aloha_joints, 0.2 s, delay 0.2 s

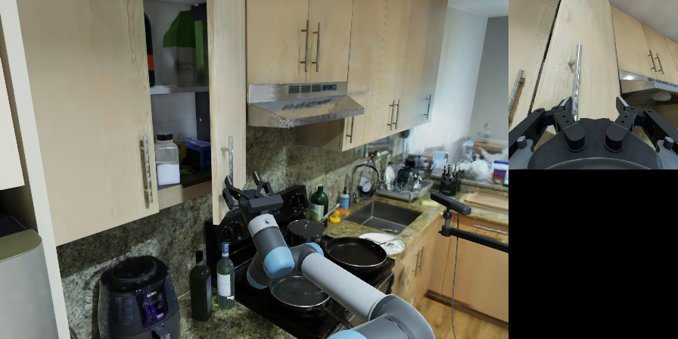R joints -201 -102 107 -220 -91 -1, 462 -40 716, 76 -31 57, -38 -92 1, 78. Camera -217 649 1011, 65 -71 -27, -74 -67 0
[-3.515, -1.785, 1.874, -3.836, -1.584, -0.015, 0.92]

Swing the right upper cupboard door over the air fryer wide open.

[-3.699, -1.864, 1.932, -3.838, -1.375, 0.139, 0.92]
